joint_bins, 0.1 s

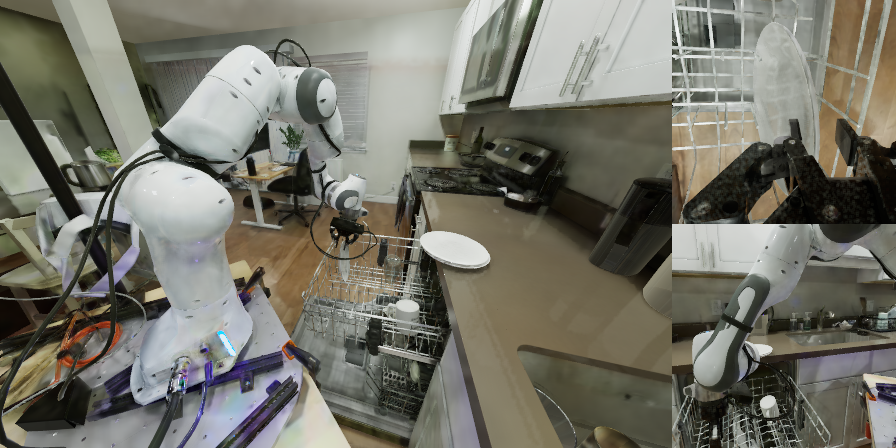R joints 17 47 5 -108 15 151 -34, 540 252 -138, -13 15 -98, -67 72 20, 35. Camera 27 -416 404, 52 72 -45, 81 -59 0

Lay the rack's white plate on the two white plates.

128 127 128 128 128 127 128 99
